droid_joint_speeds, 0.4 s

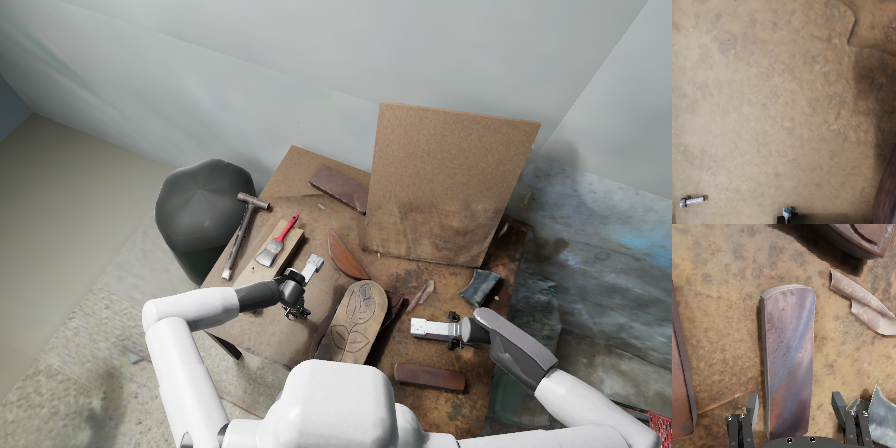R joints 58 80 -90 -117 3 40 42, 343 -319 79, 25 -1 -97, 97 -7 25, 70. L joints -71 35 107 -89 -131 45 47, 377 146 8, 0 0 -100, -39 -92 0, 4. Camera 18 25 1260, 49 1 -87, 7 -100 2

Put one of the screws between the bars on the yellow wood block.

[0.00, 0.00, 0.00, 0.00, 0.00, 0.00, 0.00, 0.00, -0.14, 0.13, -0.10, -0.24, -0.27, 0.09, 0.27, 1.00]
